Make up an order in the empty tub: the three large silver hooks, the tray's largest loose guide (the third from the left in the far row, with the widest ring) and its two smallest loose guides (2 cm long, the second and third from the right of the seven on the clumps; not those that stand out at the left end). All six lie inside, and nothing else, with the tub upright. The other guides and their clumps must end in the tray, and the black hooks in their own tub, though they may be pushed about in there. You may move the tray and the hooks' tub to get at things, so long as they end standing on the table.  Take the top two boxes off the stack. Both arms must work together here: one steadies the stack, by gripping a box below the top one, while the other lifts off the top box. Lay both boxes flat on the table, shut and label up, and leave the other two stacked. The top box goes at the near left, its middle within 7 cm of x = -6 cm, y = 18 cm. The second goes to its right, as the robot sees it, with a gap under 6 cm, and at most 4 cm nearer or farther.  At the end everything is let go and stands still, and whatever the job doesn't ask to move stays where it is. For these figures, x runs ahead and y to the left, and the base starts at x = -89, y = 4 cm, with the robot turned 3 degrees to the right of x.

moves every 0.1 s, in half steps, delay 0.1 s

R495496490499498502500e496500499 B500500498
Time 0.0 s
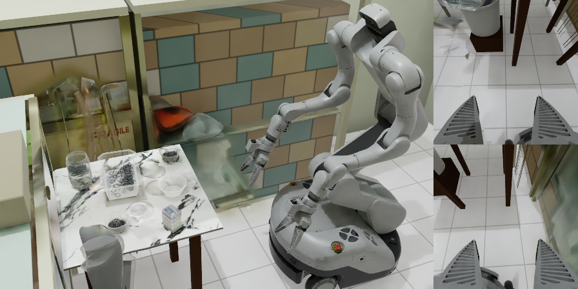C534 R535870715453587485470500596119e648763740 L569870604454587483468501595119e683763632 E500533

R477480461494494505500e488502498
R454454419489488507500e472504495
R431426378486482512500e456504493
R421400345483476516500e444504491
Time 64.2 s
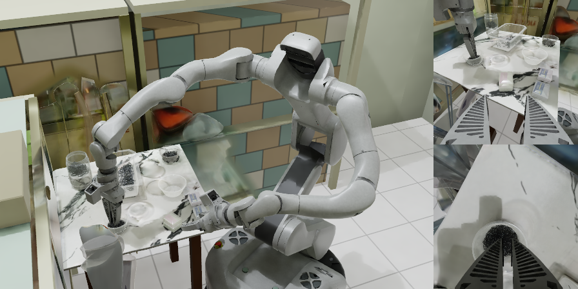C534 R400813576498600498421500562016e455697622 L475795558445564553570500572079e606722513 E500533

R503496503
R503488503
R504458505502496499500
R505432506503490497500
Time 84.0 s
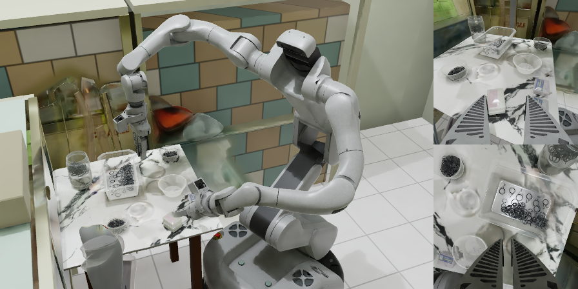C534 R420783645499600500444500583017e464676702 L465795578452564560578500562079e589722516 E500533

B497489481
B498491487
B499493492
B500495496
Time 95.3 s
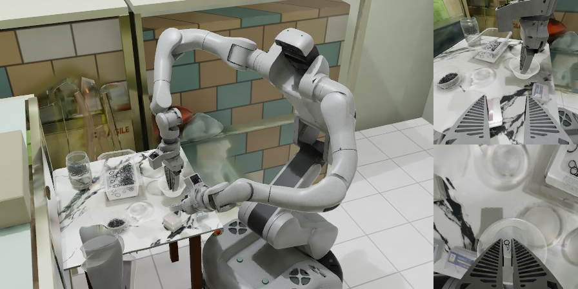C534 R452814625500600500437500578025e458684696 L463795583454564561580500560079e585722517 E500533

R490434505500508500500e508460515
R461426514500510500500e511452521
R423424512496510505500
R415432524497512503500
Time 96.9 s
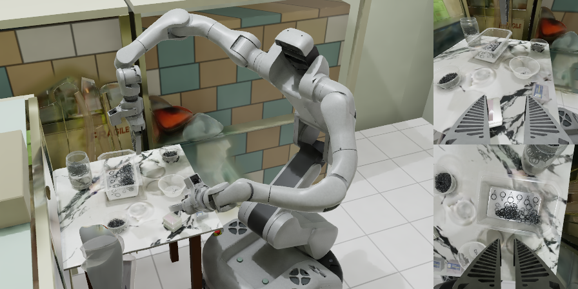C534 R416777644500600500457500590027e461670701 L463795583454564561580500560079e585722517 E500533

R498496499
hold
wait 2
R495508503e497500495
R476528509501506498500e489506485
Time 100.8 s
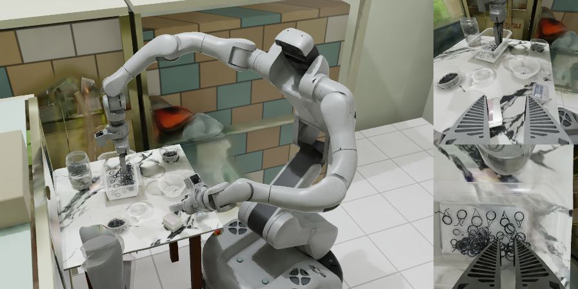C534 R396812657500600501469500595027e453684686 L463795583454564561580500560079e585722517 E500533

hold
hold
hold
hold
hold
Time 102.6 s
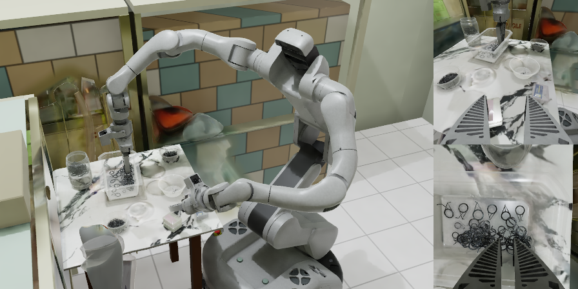C534 R399811656500600500469500595019e455683690 L463795583454564561580500560079e585722517 E500533

hold
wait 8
R499504502e500502503
R502512504e500504503
R500512503e500504503
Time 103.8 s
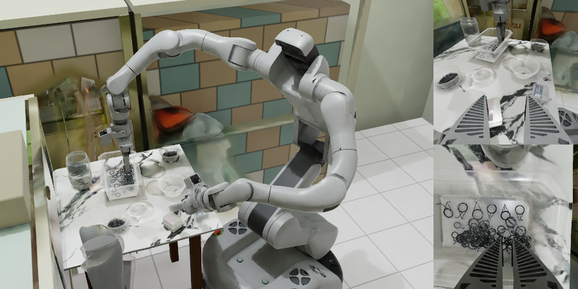C534 R400812657500600500469500595018e455683690 L463795583454564561580500560079e585722517 E500533

R499508502e500502503
R500504503
R500504503
R500504503
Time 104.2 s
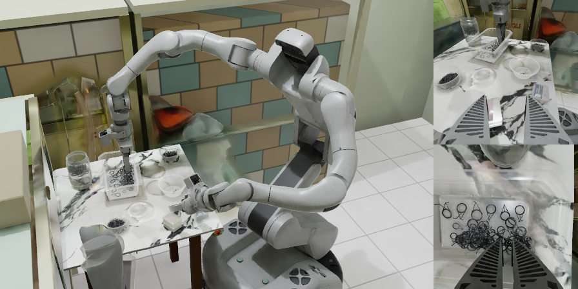C534 R399812657500600500469500595017e455683690 L463795583454564561580500560079e585722517 E500533

R500504503
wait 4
R500504503500500500495
R500504503500500500495
R500504503500498500495
R502502501502498501495
R502502501500500500495
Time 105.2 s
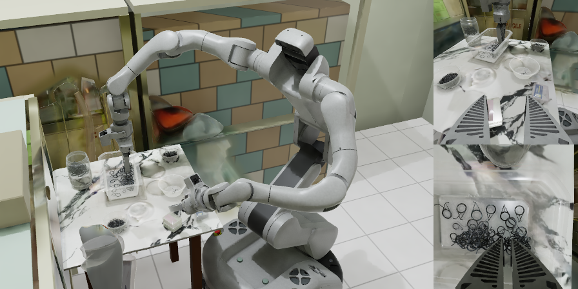C534 R399812657499600500469500595011e455683691 L463795583454564561580500560079e585722517 E500533

R502502501500500500495
R502502501500500500495
R503502503501500498495
R503502503501500498495
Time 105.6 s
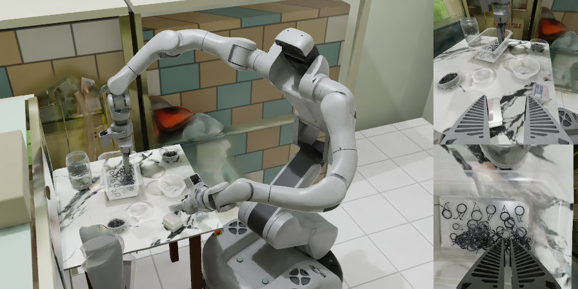C534 R399812657499600500469500595010e455683691 L463795583454564561580500560079e585722517 E500533

R502502501501500498509
hold
hold
hold
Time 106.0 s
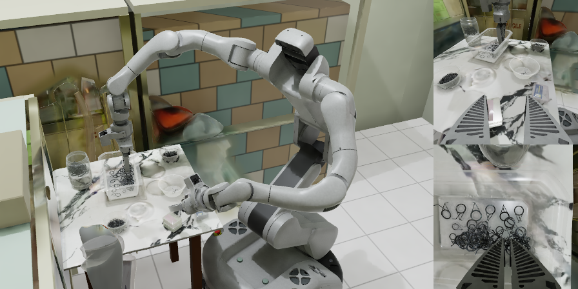C534 R399812657500600500470500595010e455683691 L463795583454564561580500560079e585722517 E500533

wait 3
R503494500
R503486500
R504458498500492500500
R505436497500486500500
R504424493499482502500e510480522
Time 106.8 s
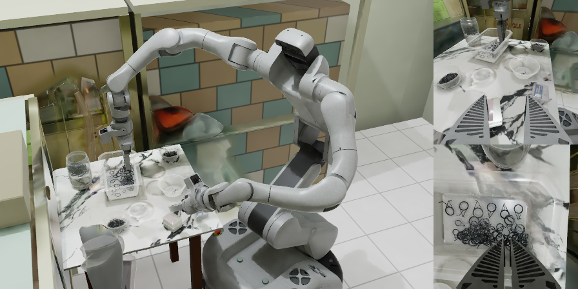C534 R400804658500600501463499593010e456680693 L463795583454564561580500560079e585722517 E500533

R504422493499482502500e510482519
R534426474497484500500
R558430458497484500500
R573430450497482500500
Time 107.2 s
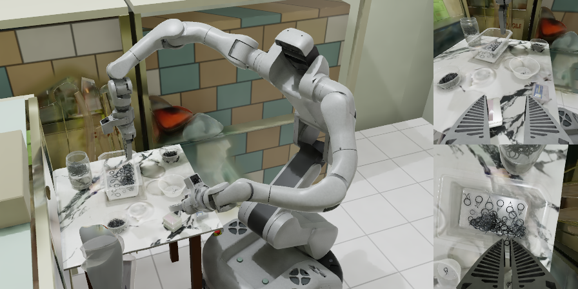C534 R407792654500600501454499589010e459676698 L463795583454564561580500560079e585722517 E500533

R572428448497482500500
R569428449497482500500
R569430451499482502500
R571430453499482502500
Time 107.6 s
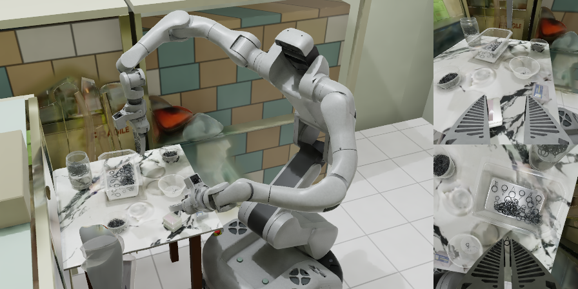C534 R425778645501600501443500582010e463670704 L463795583454564561580500560079e585722517 E500533

R566430452497482503500
R535454469497488503500
R506480487
R497496500
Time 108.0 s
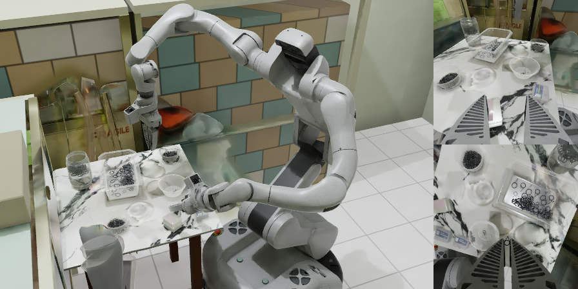C534 R432771640500600499437501578010e465667705 L463795583454564561580500560079e585722517 E500533

hold
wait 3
R500510497e497500495
R505536491504502501500e491504489
R514572481504504501500e484512478
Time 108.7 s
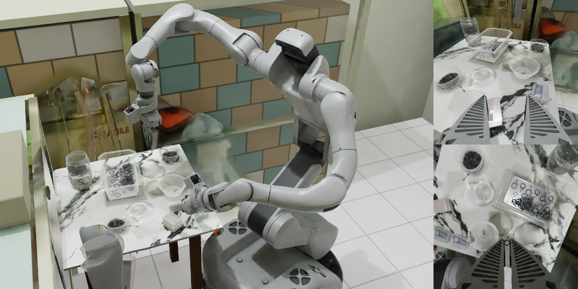C534 R432775639499600501438499578010e463668703 L463795583454564561580500560079e585722517 E500533

R527604473504502501500e478520470
R540624466e474530466
R559632464e472538462
R573630465e475542465
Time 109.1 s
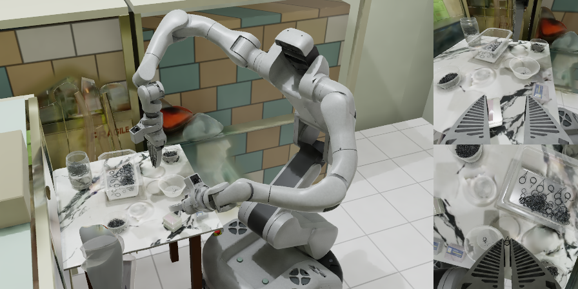C534 R438795633498600502438497579010e460672699 L463795583454564561580500560079e585722517 E500533

R576616468497498497500e479542469
R571594474495498496500e486538477
R548556481e490526484
R522524490e497512492
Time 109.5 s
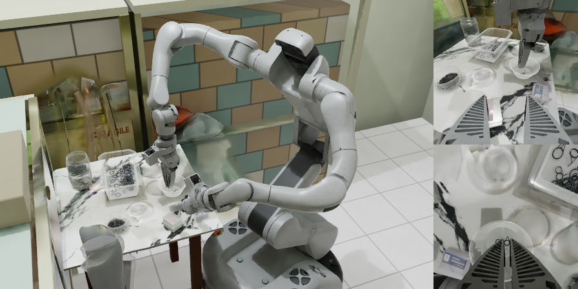C534 R450813628500600501438499578010e457678694 L463795583454564561580500560079e585722517 E500533

R504506493
R497500492
R497498492
R497498492
R497498492
R498500493
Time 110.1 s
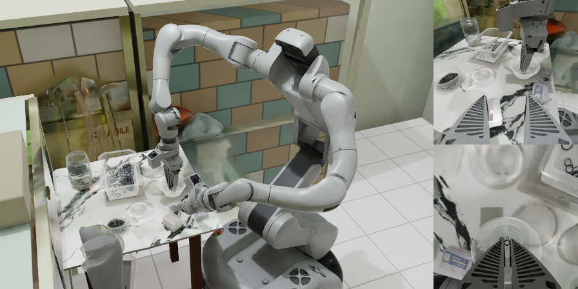C534 R451814627500600501438499578010e456679693 L463795583454564561580500560079e585722517 E500533

hold
hold
hold
hold
R500500500500498500519
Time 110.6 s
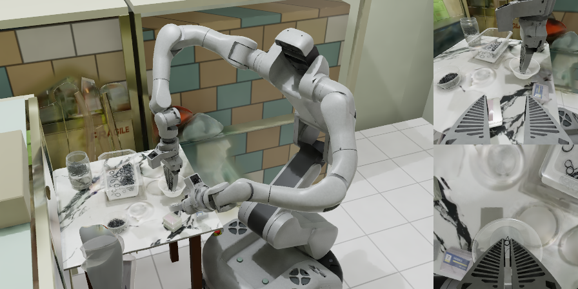C534 R451814627500600500438500578010e456679693 L463795583454564561580500560079e585722517 E500533

R500498500500498500519
R495466503500504500511
R489436504500508500500
R452426509500508500500
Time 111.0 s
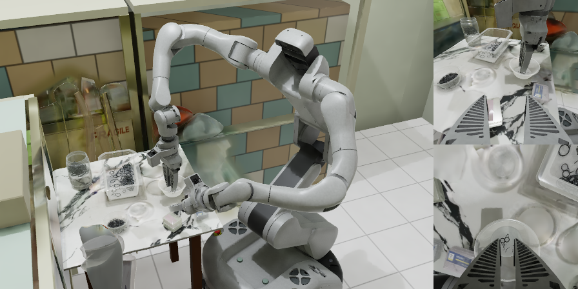C534 R449806627500600500440500580027e457677695 L463795583454564561580500560079e585722517 E500533

R420428512498508499500
R403430516500510500500
R405432518500510500500
R403430516500508500500
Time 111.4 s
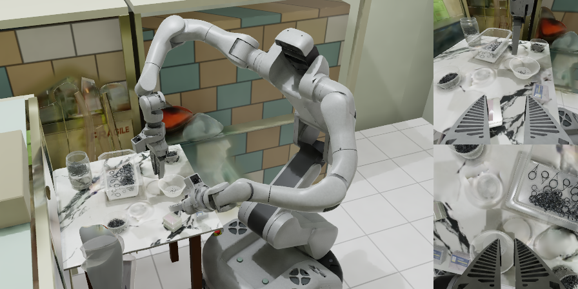C534 R434794630500600500444500583027e458672696 L463795583454564561580500560079e585722517 E500533

R403428514499508502500
R405430515502510501500
R406430516500510500500
R443458511e491496476
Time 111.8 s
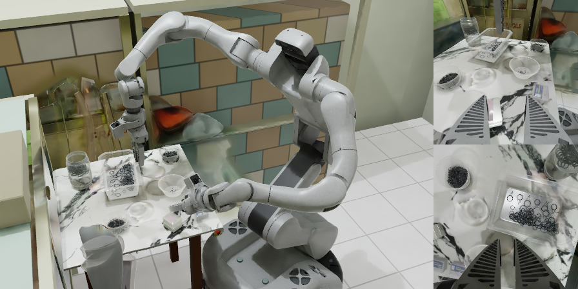C534 R413779632500600499450501586027e457668692 L463795583454564561580500560079e585722517 E500533

R484490510
R502504507
R500502506
R500500506
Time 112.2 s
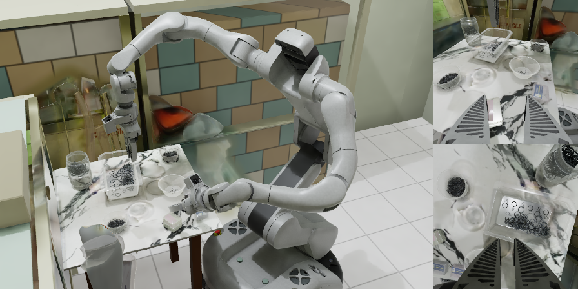C534 R412778633500600500450500587027e456668690 L463795583454564561580500560079e585722517 E500533

R500500503
hold
hold
R495506503e498502496
R483522507501508498500e492508485
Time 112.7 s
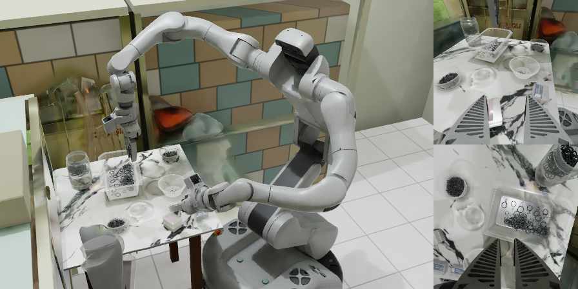C534 R412779633500600500450500587027e455669689 L463795583454564561580500560079e585722517 E500533

R467542511503516497500e485518468
R451560513503522497500e481530454
R443572514503522497500e479542448
R440578511503522500500e481552443
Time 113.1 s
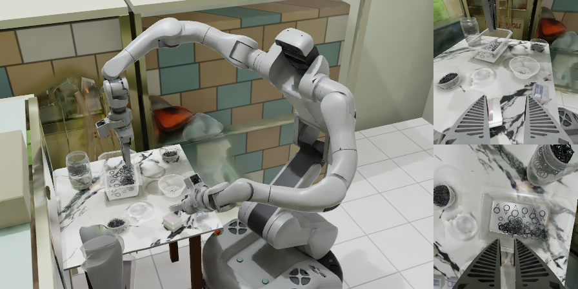C534 R400790636502600500464500593027e453675681 L463795583454564561580500560079e585722517 E500533

R447580512502520501500e485556447
R455572506500516503500e490554454
R463558500500512503500e493548462
R479538497499506502500e497534473
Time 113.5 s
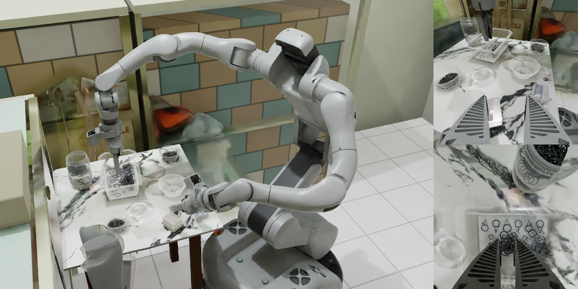C534 R392802637500600500474500597027e451683674 L463795583454564561580500560079e585722517 E500533

R493520499e498516487
R500506500
hold
hold
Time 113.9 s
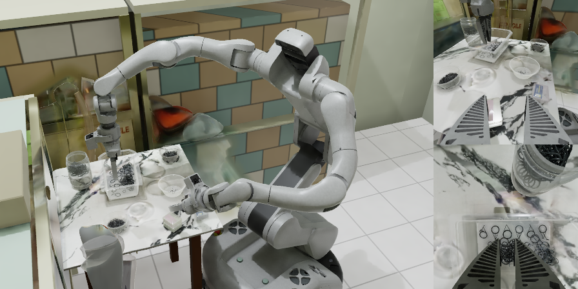C534 R391804636500600499475501597027e450687671 L463795583454564561580500560079e585722517 E500533

hold
R500526503e499514489
R500570503e500542479
R500584506e501552474
R506552505e502532486
R503518503
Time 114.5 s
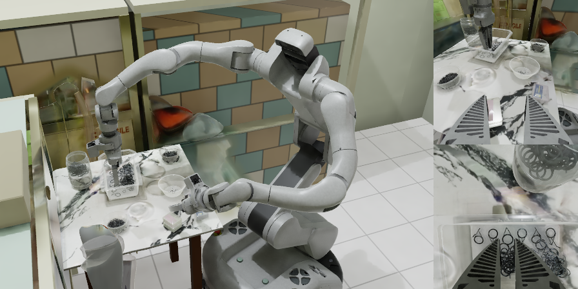C534 R392815637500600500475501597027e450691670 L463795583454564561580500560079e585722517 E500533

R497502500
hold
hold
R501500496
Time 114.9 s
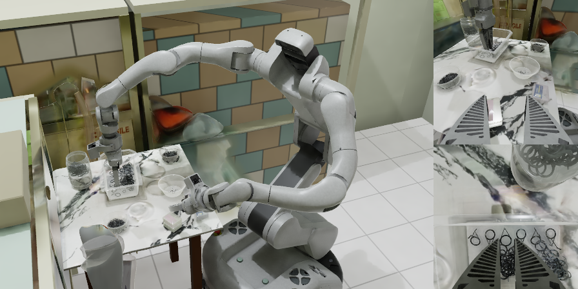C534 R391815637500600500475500597027e450692669 L463795583454564561580500560079e585722517 E500533

hold
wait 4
R500504500e500504497
R503512500e501508496
R502514501e501508496
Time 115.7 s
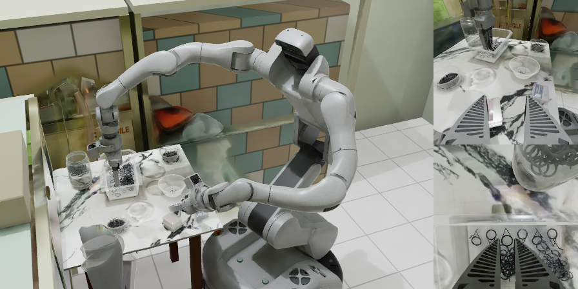C534 R392816637500600500475500597027e451693669 L463795583454564561580500560079e585722517 E500533

R499508502e500506497
R497502503
R499502504
R497502503
R497502503
R499502504
R499502504
R497502503
R497502503
R499502504502500501495
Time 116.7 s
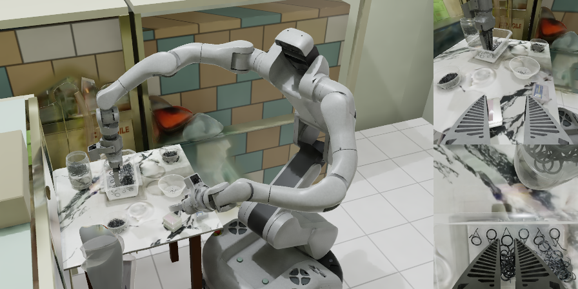C534 R392817636500600500474500597027e451693669 L463795583454564561580500560079e585722517 E500533

R499502504502500501495
R499502502500502500495
R499502504500502500495
R499502504500500500495
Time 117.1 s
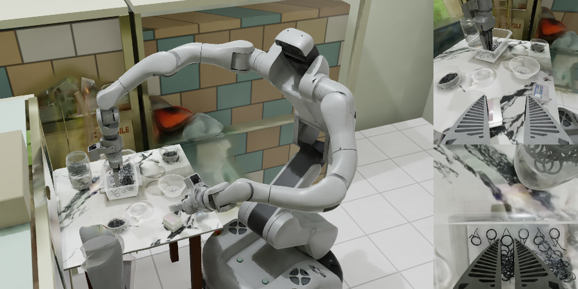C534 R392817636500600500474500597023e451693669 L463795583454564561580500560079e585722517 E500533

R499502504500500500495
R499502504500500500509
R499502504
hold
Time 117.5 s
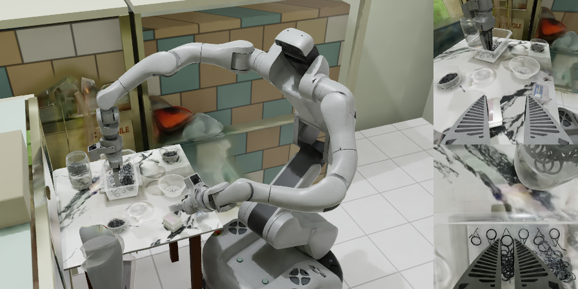C534 R392817636500600500474500597023e451693669 L463795583454564561580500560079e585722517 E500533

hold
R499502504
R499502504
R499502504
R499502504
R499494504
R499486504
R500460503500494500500
R503440505500486500500
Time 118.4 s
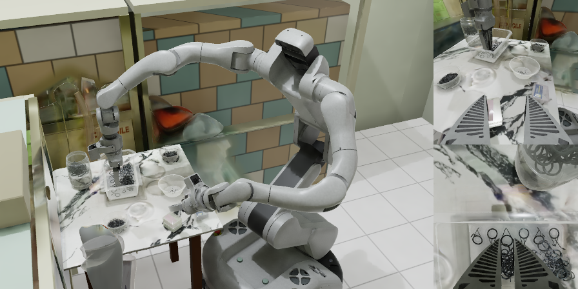C534 R392814636500600500472500596023e450690670 L463795583454564561580500560079e585722517 E500533

R503428503500482500500
R503426500500482500500
R537428495500482500500
R572430491500482500500
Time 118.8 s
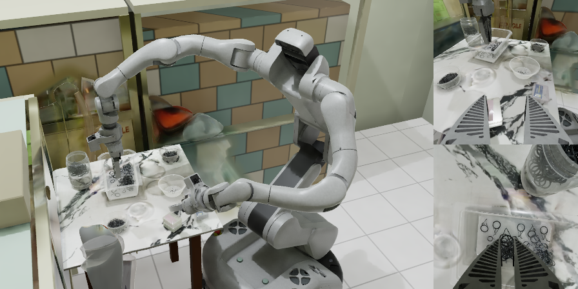C534 R399799637501600502457499590023e452678677 L463795583454564561580500560079e585722517 E500533

R585426482496482502500
R582424479496482502500
R585426479496482502500
R584426480496482502500e528478562
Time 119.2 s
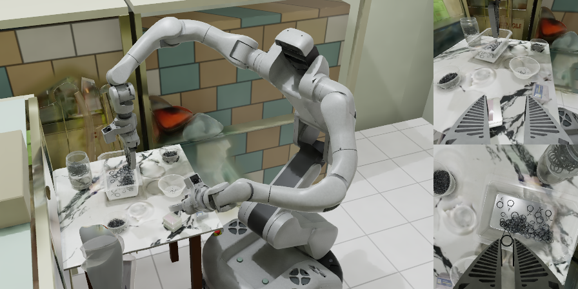C534 R416785634500600502445498583023e456668690 L463795583454564561580500560079e585722517 E500533

R585426479496482499500e528488556
R589430480496482499500
R553456488497490500500
R515482492
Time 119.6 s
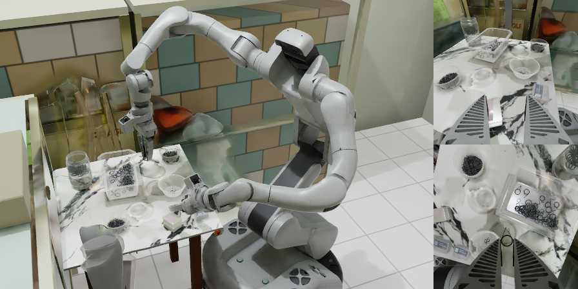C534 R429775631500600500437500577023e460665697 L463795583454564561580500560079e585722517 E500533

R500498500
hold
hold
R500502503
hold
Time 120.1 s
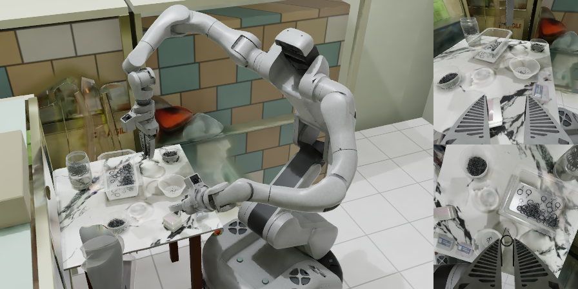C534 R429775631500600500437500578023e460665697 L463795583454564561580500560079e585722517 E500533

hold
R504514501e498506499
R517550499503500500500e494522498
R538594496504498501500e491542495
R560624492e490558496
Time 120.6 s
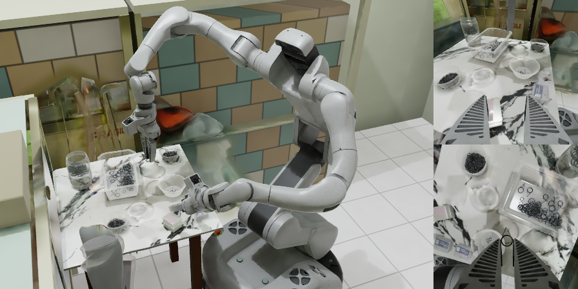C534 R432783631499600501437498578023e459669697 L463795583454564561580500560079e585722517 E500533

R582634492e493566499
R594628492e494570500
R597610492e499564504
R586586496498500496500e503552505
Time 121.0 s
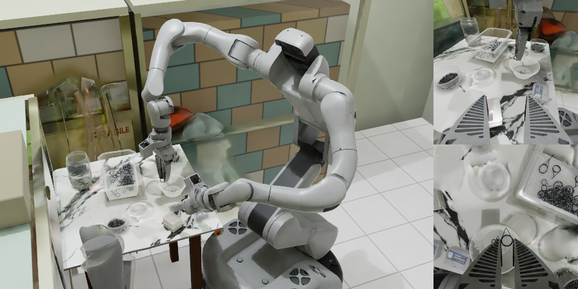C534 R448807628498600501437498578023e458679697 L463795583454564561580500560079e585722517 E500533

R560556502e505534507
R525522498e503514505
R505504497
R498500496
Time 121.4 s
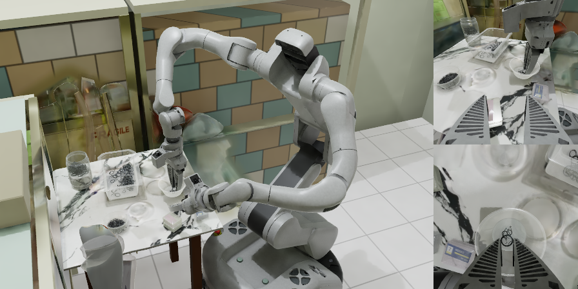C534 R455814629500600501437499578023e459685698 L463795583454564561580500560079e585722517 E500533

R497498495
R497498495
R497498495
hold
hold
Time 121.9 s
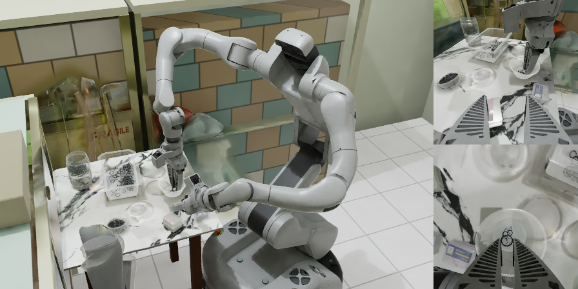C534 R455814628500600501437499578023e459685698 L463795583454564561580500560079e585722517 E500533

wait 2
R500500500498500499514
R500500500498500499510
R502474501500502500505
R499450502e505462507
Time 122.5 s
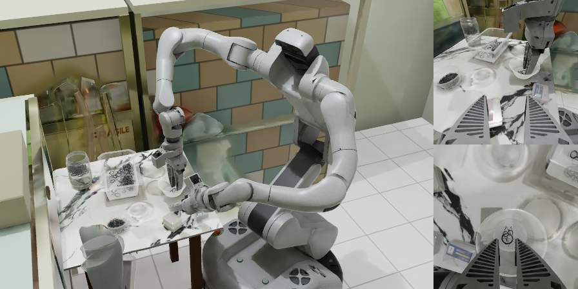C534 R455812628499600500437499578033e459684699 L463795583454564561580500560079e585722517 E500533

R501422498e509448514
R491394489
R492386491
R498390493e515444519
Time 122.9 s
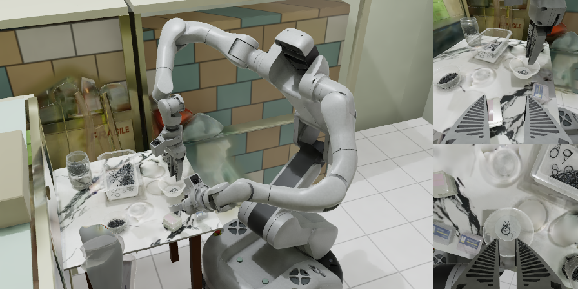C534 R455795629500600501438499578033e461677701 L463795583454564561580500560079e585722517 E500533

R497434495e509454508
R487468491
R501496498
R506502502
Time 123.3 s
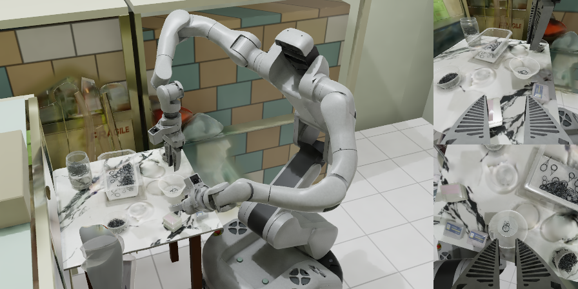C534 R454786628499600500438499578033e462671703 L463795583454564561580500560079e585722517 E500533

R506502502
R506502502
R506502502
hold
hold
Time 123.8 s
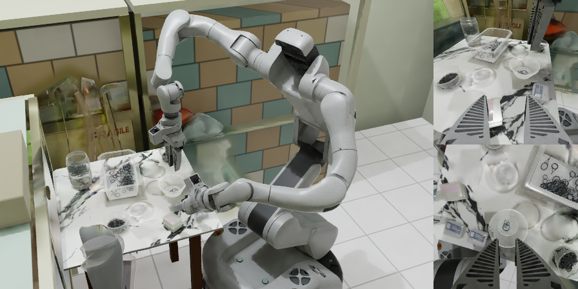C534 R455786628499600500438499578033e462671703 L463795583454564561580500560079e585722517 E500533

hold
hold
hold
hold
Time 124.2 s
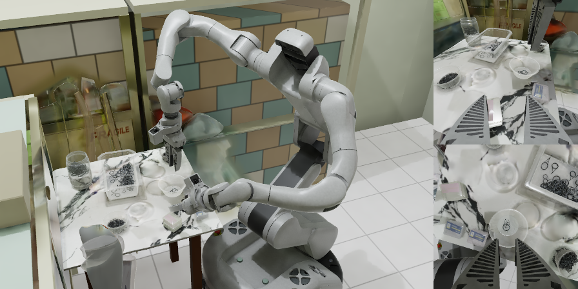C534 R455786628500600500438499578033e462671703 L463795583454564561580500560079e585722517 E500533

hold
hold
hold
hold
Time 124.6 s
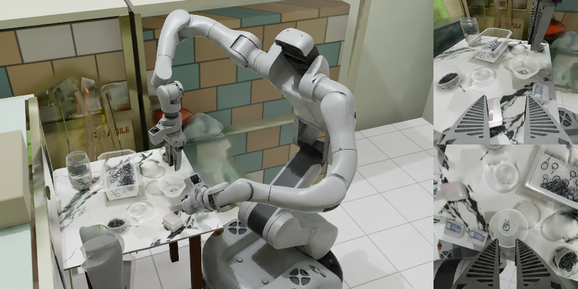C534 R455786628500600500438499578033e462671703 L463795583454564561580500560079e585722517 E500533

hold
hold
hold
